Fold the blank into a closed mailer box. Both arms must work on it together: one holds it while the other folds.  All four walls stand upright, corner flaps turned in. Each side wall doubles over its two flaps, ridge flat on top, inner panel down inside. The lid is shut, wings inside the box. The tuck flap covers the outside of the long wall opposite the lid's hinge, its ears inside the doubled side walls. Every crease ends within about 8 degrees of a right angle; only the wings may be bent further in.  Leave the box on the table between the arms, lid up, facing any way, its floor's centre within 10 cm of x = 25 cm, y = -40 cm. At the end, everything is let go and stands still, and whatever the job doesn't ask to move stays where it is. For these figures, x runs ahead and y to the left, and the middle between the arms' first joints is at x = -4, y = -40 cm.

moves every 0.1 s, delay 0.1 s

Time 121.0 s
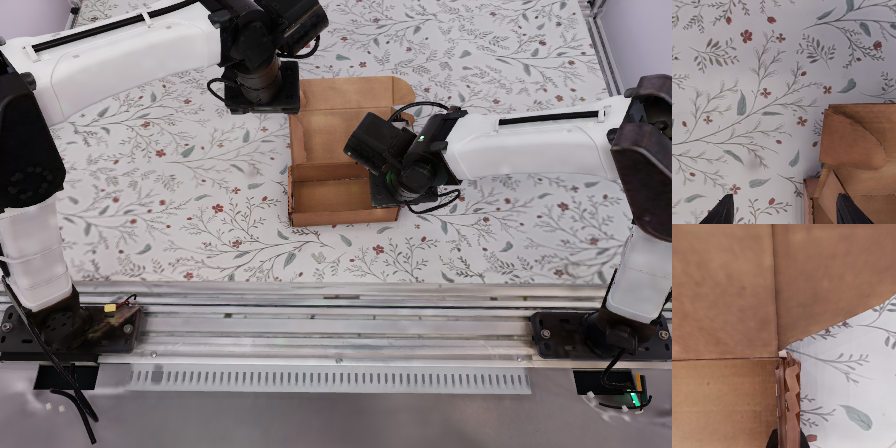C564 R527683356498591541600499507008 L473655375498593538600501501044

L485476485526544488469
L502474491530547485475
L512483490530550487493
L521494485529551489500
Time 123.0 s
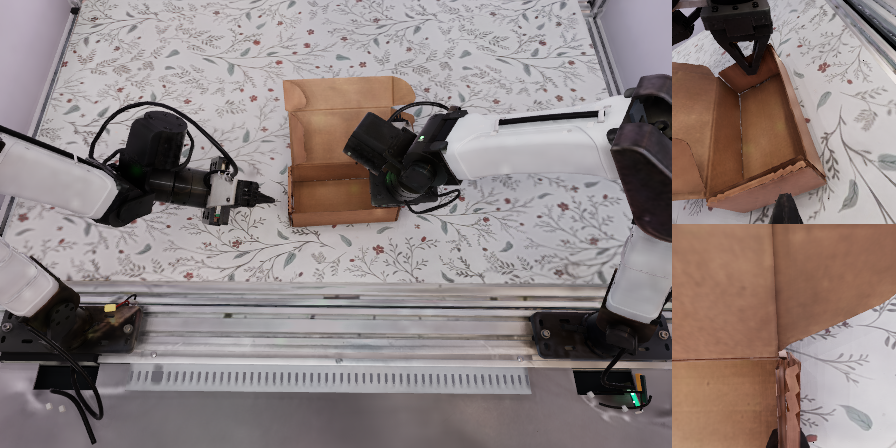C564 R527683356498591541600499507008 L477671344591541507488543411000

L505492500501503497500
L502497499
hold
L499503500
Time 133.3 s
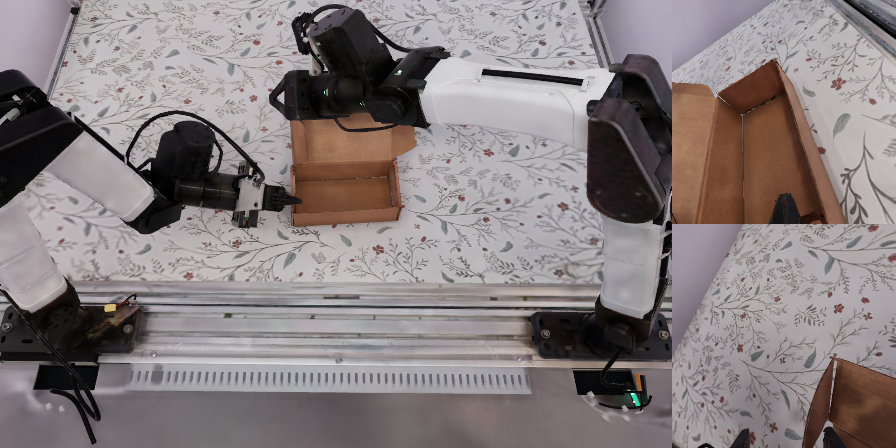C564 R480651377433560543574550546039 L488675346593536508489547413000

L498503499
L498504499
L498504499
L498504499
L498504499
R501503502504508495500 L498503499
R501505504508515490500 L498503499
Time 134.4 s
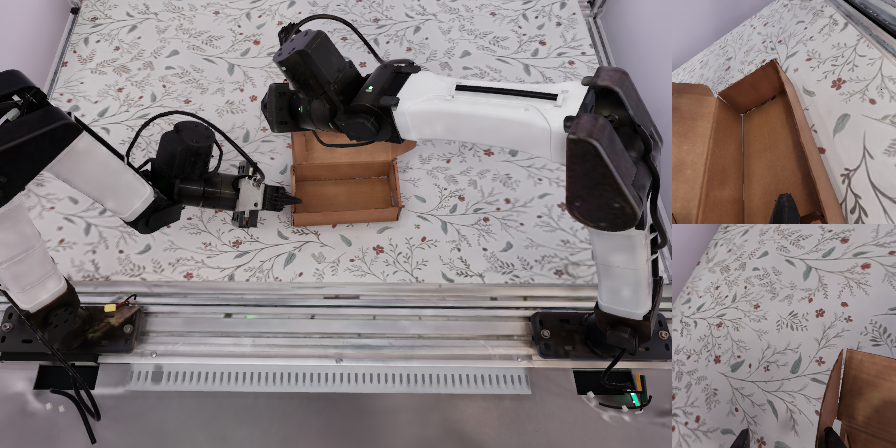C564 R476653376449563558586535538039 L488675346593536508489547413000

R521507521510530471500 L499504498
R525506522508528470500 L498504499
R527506516505521476500 L498504499
R530507509502514481500 L498504499
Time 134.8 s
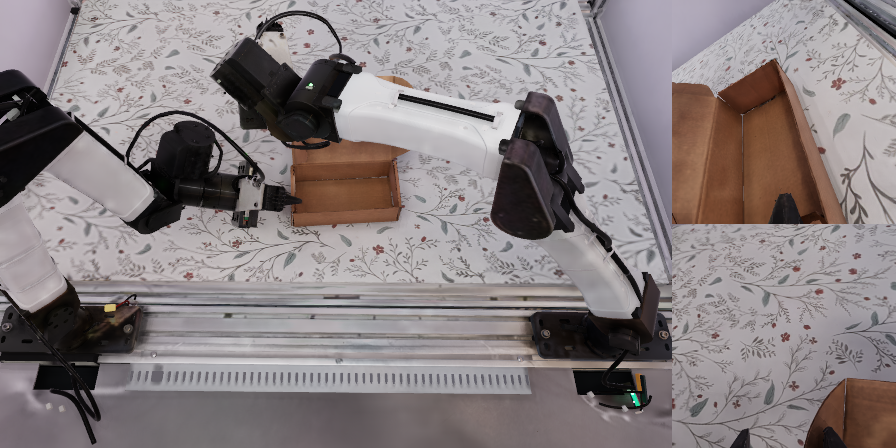C564 R473652382476563574597515518039 L488675346593536508489547413000

R531510500500509485500 L498503499
R522502500500505491500 L498504499
R514498501501504495500 L498504499
R510497502501503497500 L498504499
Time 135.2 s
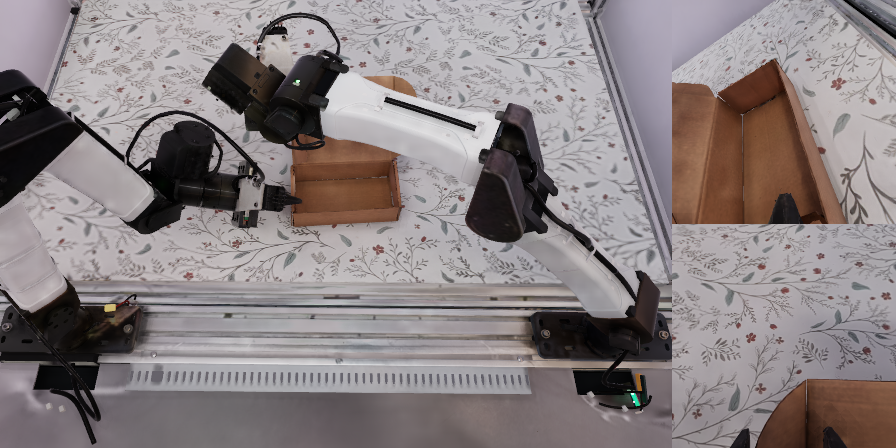C564 R479655382490565575599503511039 L488675346593536508489547413000

R508496502501503497500 L498504499
R505496502 L498504499
R502496502 L499504498
R501502502 L499504498
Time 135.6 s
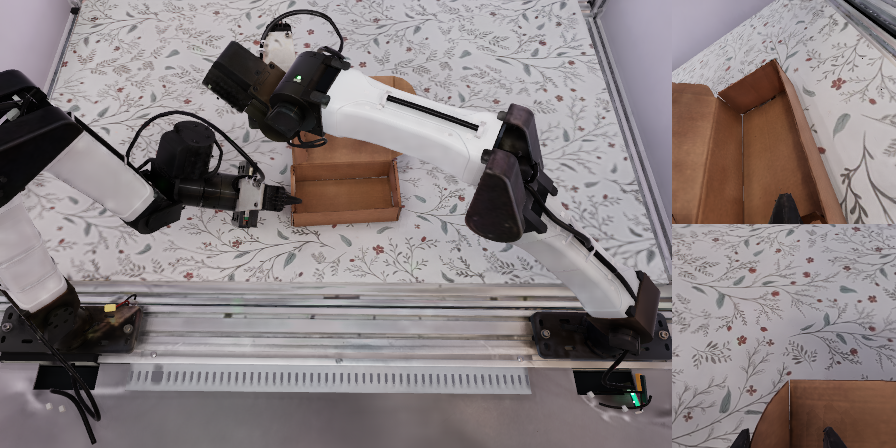C564 R481653382493564576600501509039 L488675346593536508489547413000

R501505501 L499504498
R499505501 L498503499
R499504500 L498504499
R498502500 L498504499
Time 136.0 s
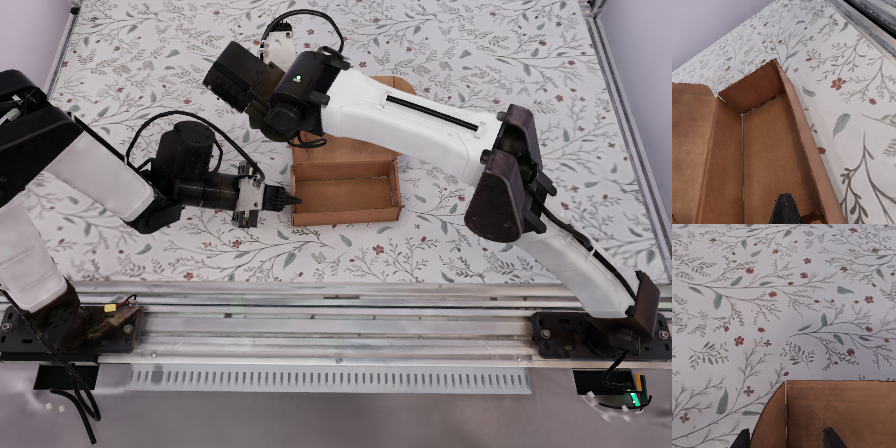C564 R481654382494564576600499508039 L488675346593536508489547413000

L498504499
L498504499
L498504499
L498504499
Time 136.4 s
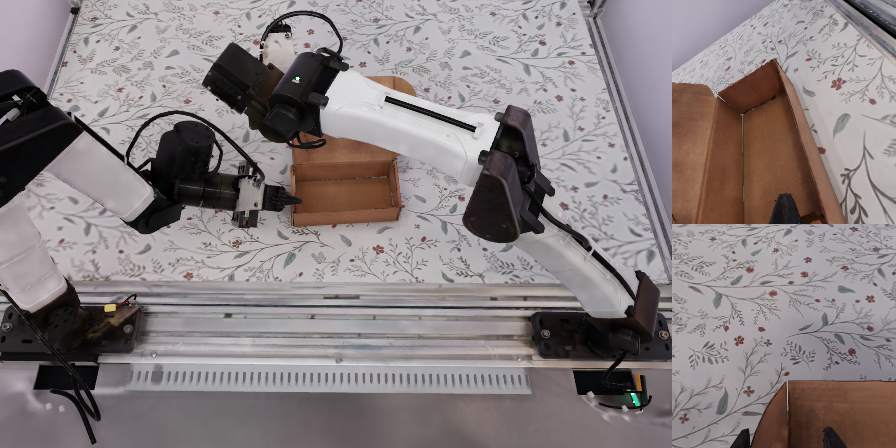C564 R481654382494564576600500508039 L488675346593536508489547413000

L498504499
R500500500500499501460 L498503499
R500500500500499501460 L498503499
R500500500500499501477 L498504499
R500497499 L499504498
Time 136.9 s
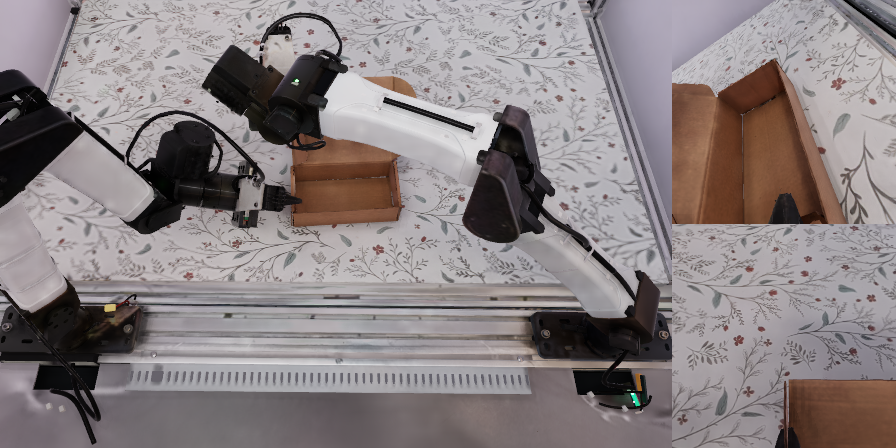C564 R481655383494564577600499508000 L488675346593536508489547413000

R500496497 L499504498
R500495497 L499503498
R500494496 L498504499
R500495497 L498504499
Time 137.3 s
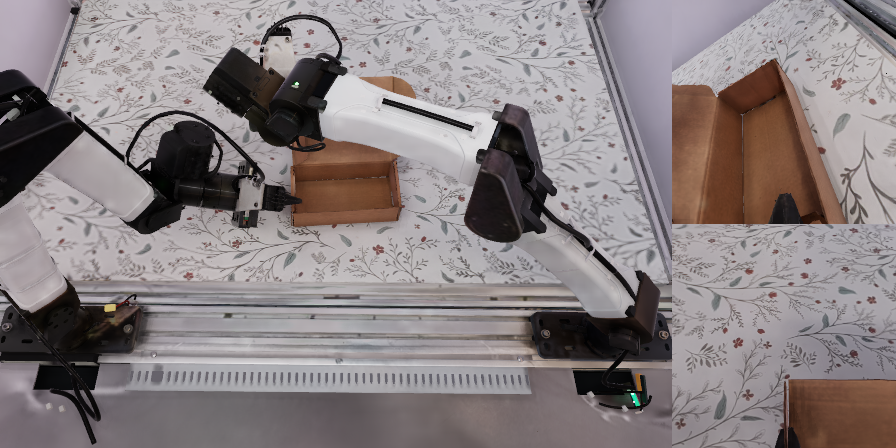C564 R481656383494563577600500508000 L488675346593536508489547413000

R500495497 L498504499
R500496498 L498503499
R500497499 L498504499
R500498500 L498504499
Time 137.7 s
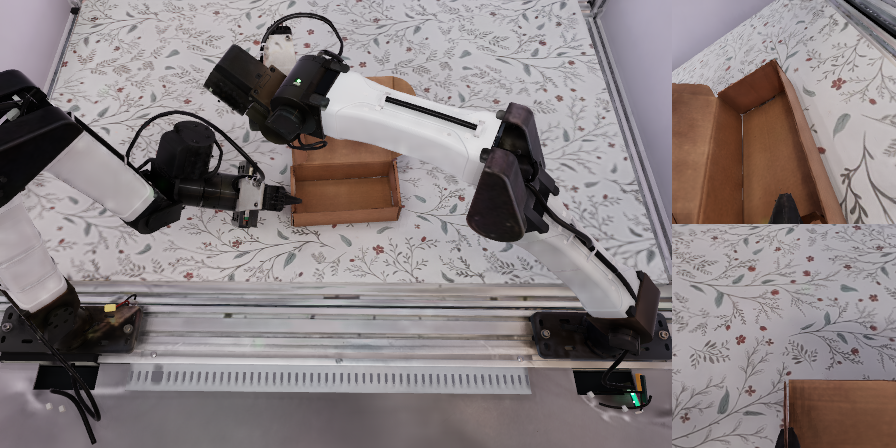C564 R481655382493564576600500509000 L488675346593536508489547412000

L498503499
L498503499
L498504499
L498504499
L499504498
L499504498
L499504498
L498503499
L498503499
R501499501500499502500 L498504499
R501499501500497505500 L498504499
R501499500500497505500 L498503499
R499499500500497504500 L498503499
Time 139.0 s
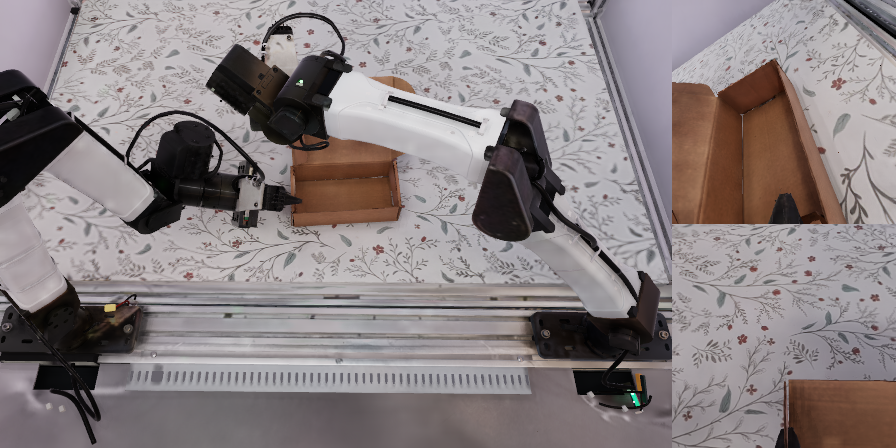C564 R481654382491564576599502510000 L488675346593536508489547412000

R498502502 L498504499
R498504505 L498504499
R498504505 L498504499
R499504504 L499503498
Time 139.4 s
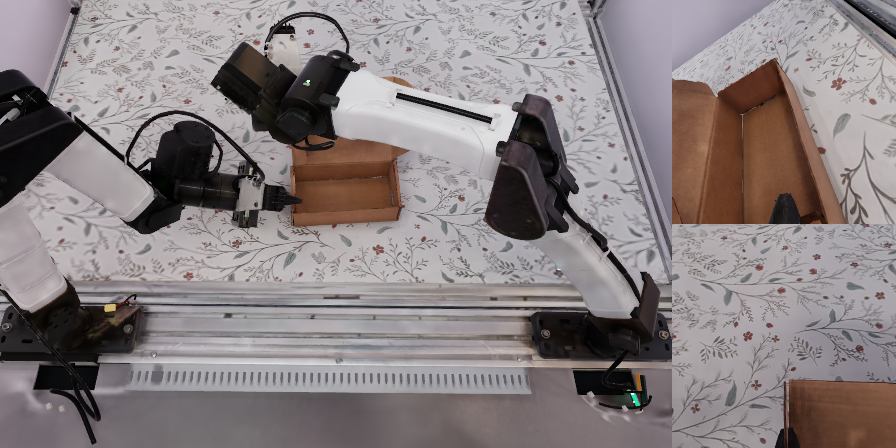C564 R481654381488565575599504512000 L488675346593536508489547412000

R499503504 L499504498
R499503503 L499504498
L498504499
L498503499
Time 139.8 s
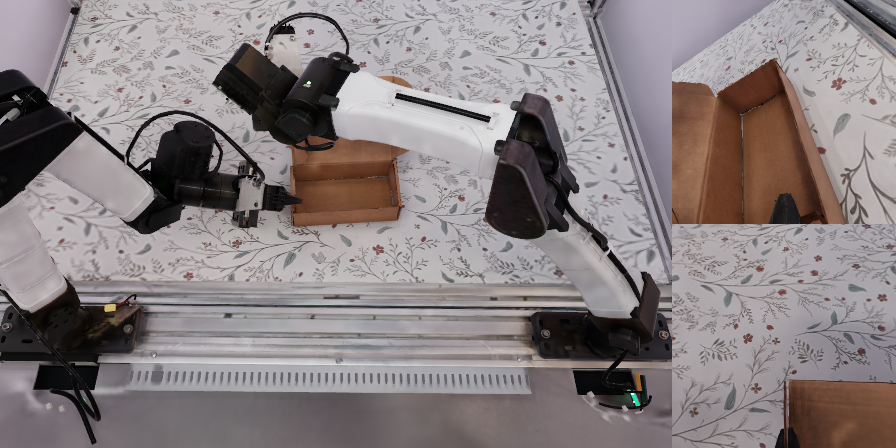C564 R481655382488564576599505512000 L488675346593536508489547412000

L498503499
L498504499
L498504499
R500500500500500500530 L498504499
R499500500500500500530 L498504499
R500500500500500500524 L498504498
L499504498
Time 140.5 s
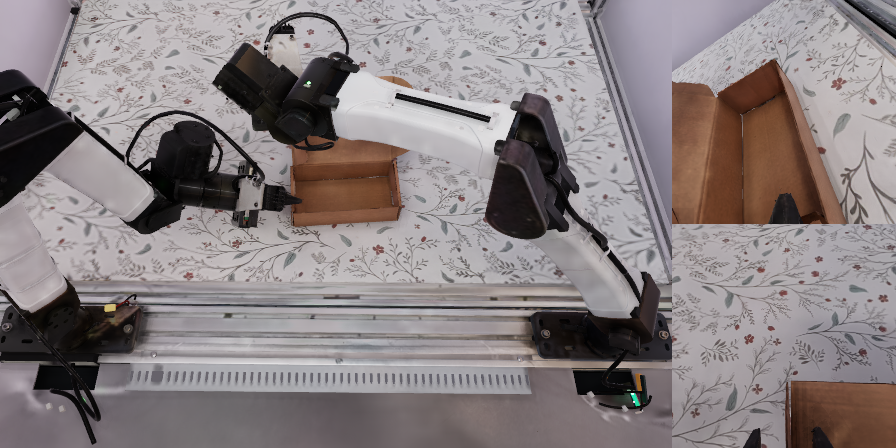C564 R480654382487564576599505512028 L488675346593536508489547412000

L499504498
L498503499
L498504499
R501498497 L498504499
R501496494 L499504498
R502493490 L498503499
R503490487 L498503499
R504487485 L498504499
R504483482 L498504498
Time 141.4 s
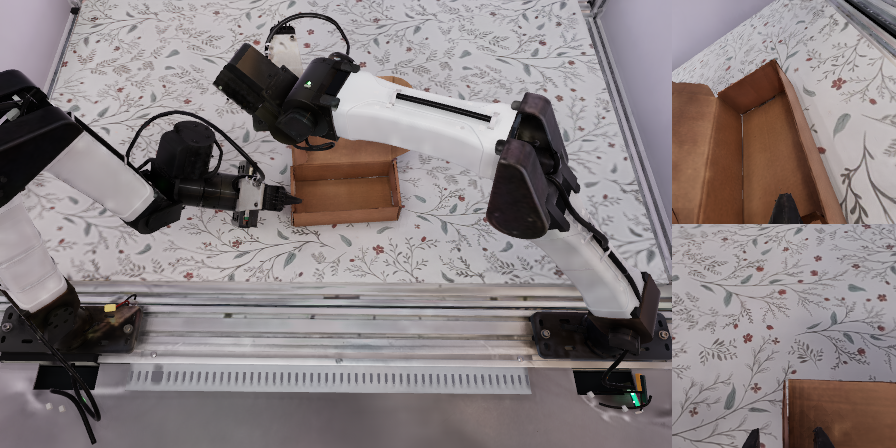C564 R481654382488564576599504512029 L488675346593536508489547412000

R503482480 L499504498
R503483479 L498504499
R504487483 L498504499
R505492489 L498504499
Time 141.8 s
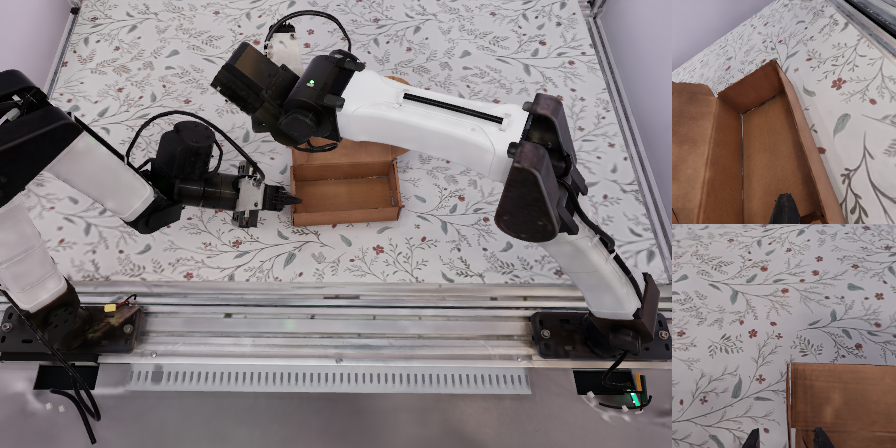C564 R481650378486564575599505514029 L488675346593536508489547412000

R505495493 L499504498
R505497495 L499503498
R505496495 L498504499
R504495495 L498504499
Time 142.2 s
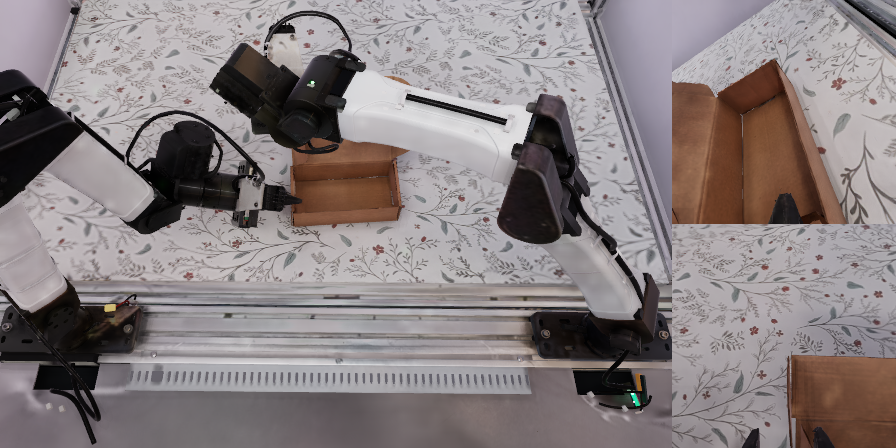C564 R481650377486565575599505513029 L488675346593536508489547412000

R504495496 L498504499
R503494497 L498504498
R502495499 L498504499
R502497501 L498503499
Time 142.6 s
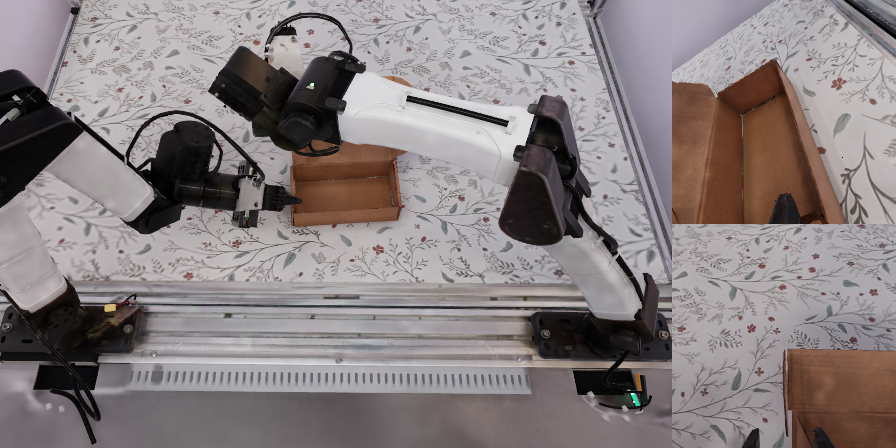C564 R482649375487565575599505513029 L488675346593536508489547412000

L498504499
R500502501 L499504498
R500503501 L499504498
R499502501 L498504498
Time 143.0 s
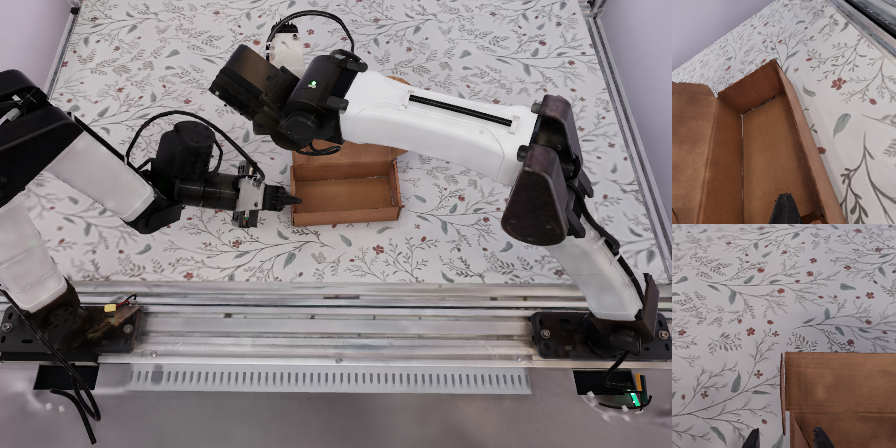C564 R482648375488564576599505512029 L488675346593536508489547412000

R499502501 L498503499
R499502501 L498504499
R499502501 L498504499
R499502501 L498504499
R499502501 L498504498
R499502501 L499503498
R521494494499498501487 L499504498
R542487487498496502487 L498504499
R562486485498493504490 L498503499
R563473491499491512500 L498504499
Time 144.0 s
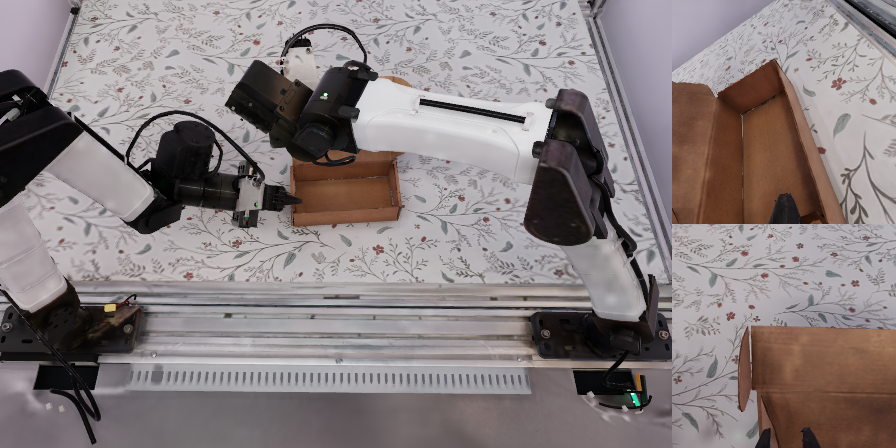C564 R492652371491567574599498513017 L488675346593536508489547412000

R560476501500490517500 L498504498
R558489505499489517500 L498504499
R554504504498486514500 L498504499
R551510501498484513500 L498503499
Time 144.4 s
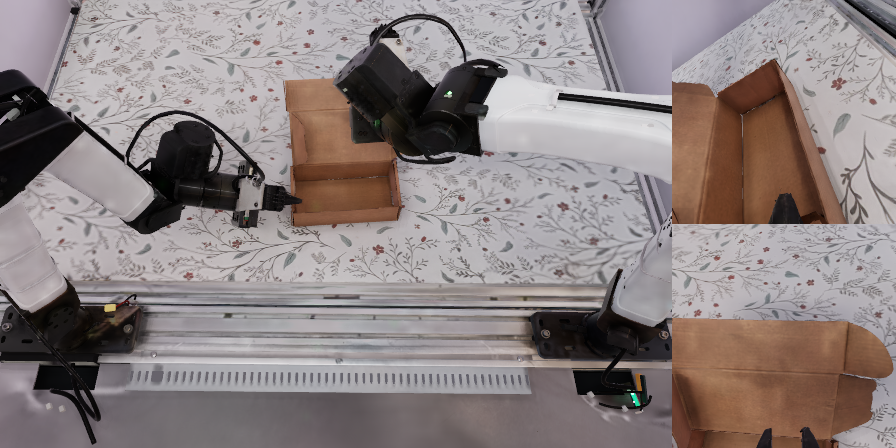C564 R518646370482567572598508517016 L488675346593536508489547412000

R546517503499480516500 L498504498
R542522505500477519500 L499504498
R531529510501472524500 L499504498
R520533512502466527500 L498504498
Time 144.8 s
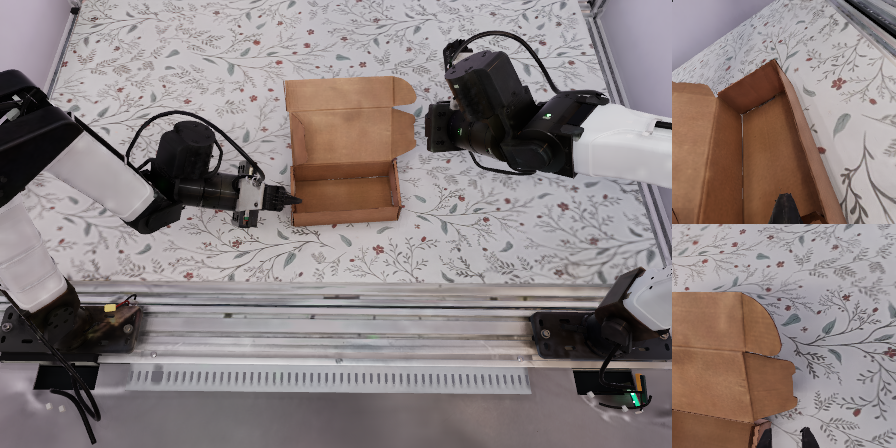C564 R541654371470568567595519524016 L488675346593536508489547412000

R505531515503460533500 L498503499
R495526515505455537500 L498504499
R482511509507461530500 L498504499
R475495499510469522500 L498503499
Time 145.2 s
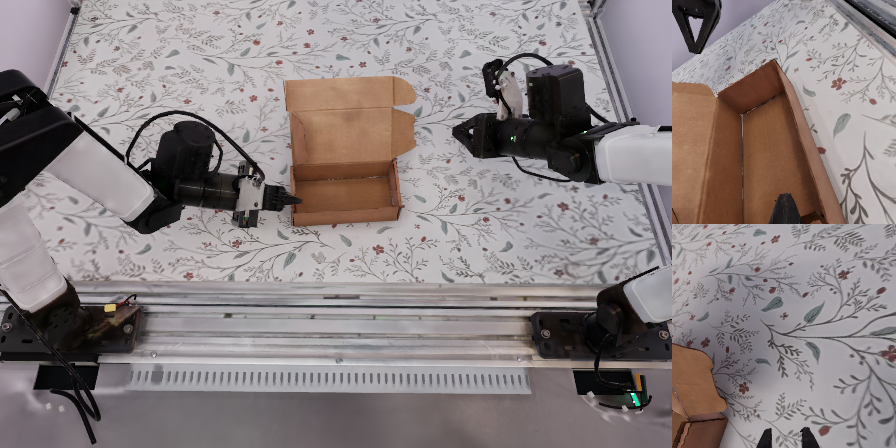C564 R553671379443562554582543538016 L488675346593536508489547412000

R473479492512477515500 L498503499
R476477492511483511500 L498503498
R484486491507488507500 L499504498
R487491491505490506500 L499504498
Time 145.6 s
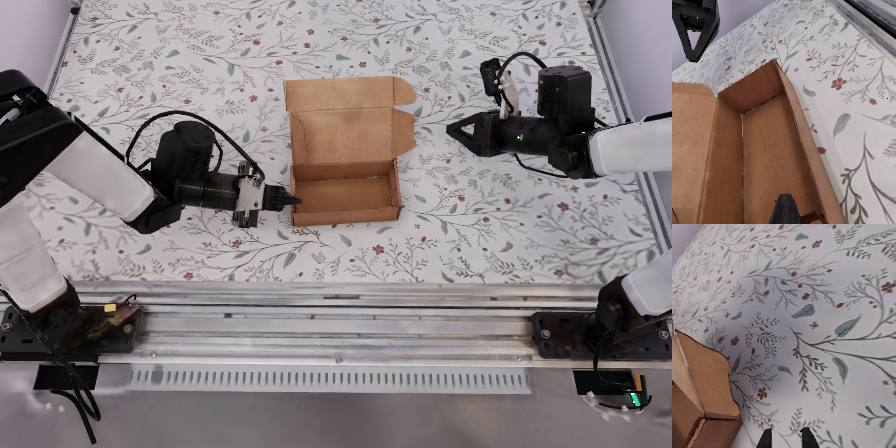C564 R550669380428551548570549552016 L488675346593536508489547412000

R490494492503492504500 L498504499
R492496493501494503500 L498503499
R495498496500496502500 L498504499
R498501497 L498504498
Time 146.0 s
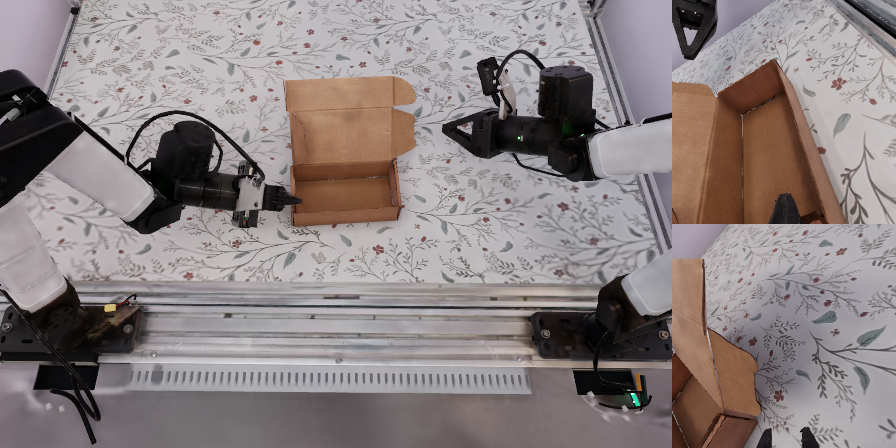C564 R547667378423546544564550559016 L488675346593536508489547412000

R500502499 L498504499
R501503500 L498503499
R502504500 L498504498
R502504501 L499504498
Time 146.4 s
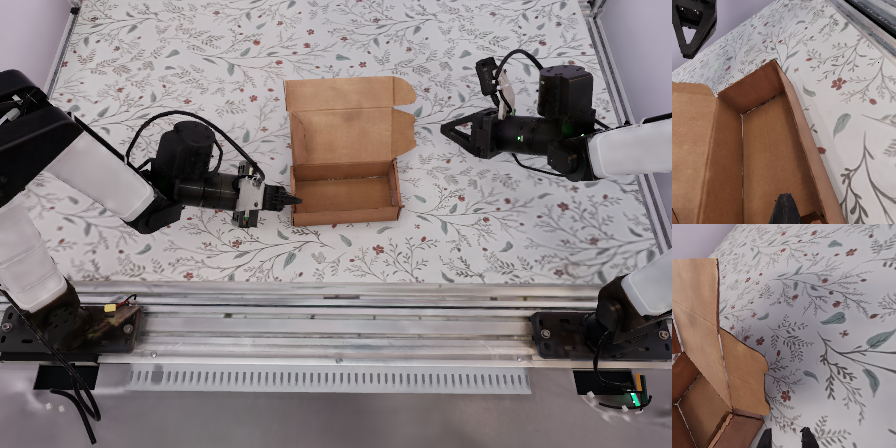C564 R547667377422545543562550560016 L488675346593536508489547412000

R502504501 L499504498
R502503501 L498503499
R501503501 L498504499
R501503501 L498503499
R501503500 L499503498
R501502501 L498504498
L498504499
L498504499
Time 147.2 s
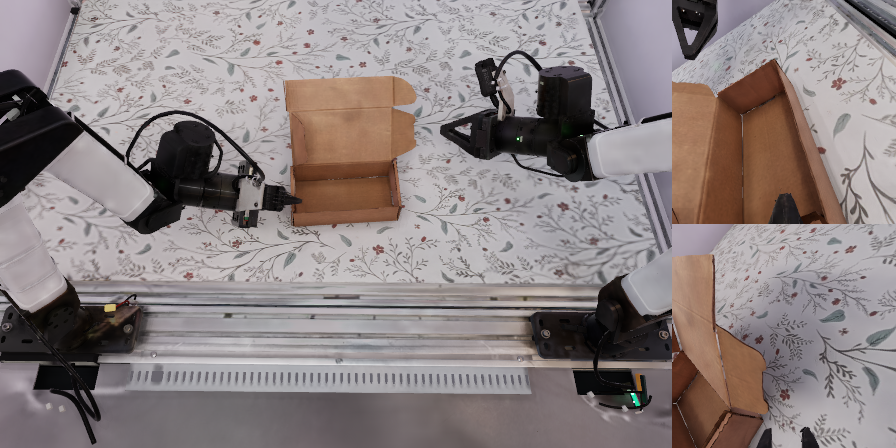C564 R547667377422545543562551560016 L488675346593536508489547412000

R496509509499491508500 L498504499
R491518517499481517500 L498504498
R484523524499471525500 L498503499
R483514529504466531500 L498504498
R474490518510472527500 L498504498
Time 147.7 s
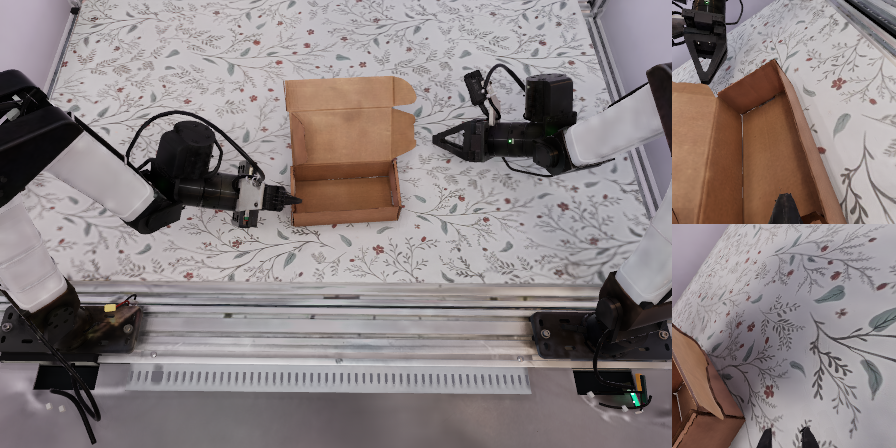C564 R545681382413540528549564559016 L488675346593536508489547412000

R469474506513479520500 L499504498
R472470489509487511500 L498504499
R472471483505491507500 L498503499
R482472480503496503500 L498503499
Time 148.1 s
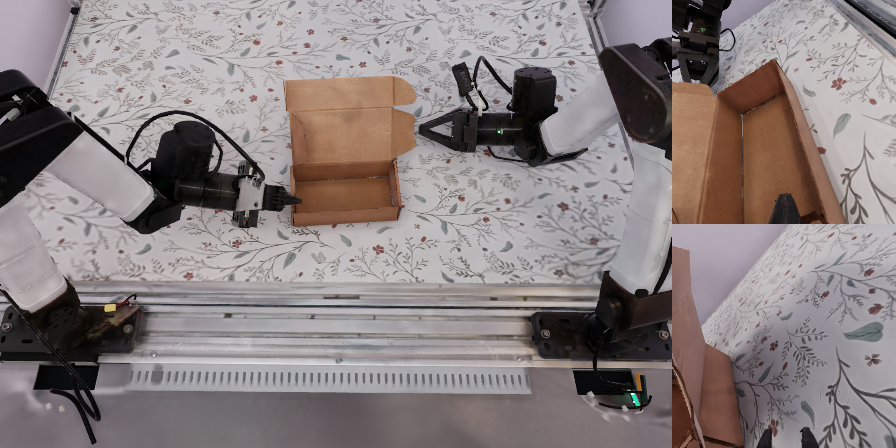C564 R538679386404523515527566570016 L488675346593536508489547412000

R492470478503500501500 L499504498
R499467481505509494500 L498503498
R501465488507516488500 L498504499
R498471490506521483500 L498504499
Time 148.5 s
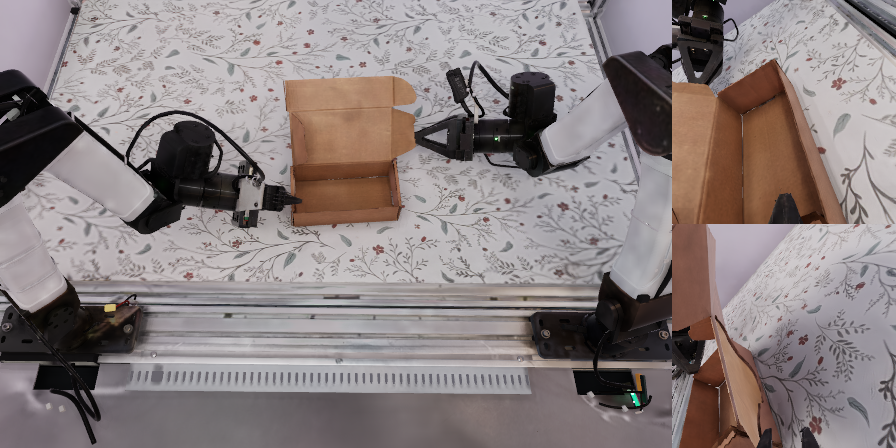C564 R536674378404525515528565570016 L488675346593536508489547412000

R498479491504524480500 L498504499
R498489493502525478500 L499504498
R500497494500526478500 L498504499
R500500497498523482500 L498503498
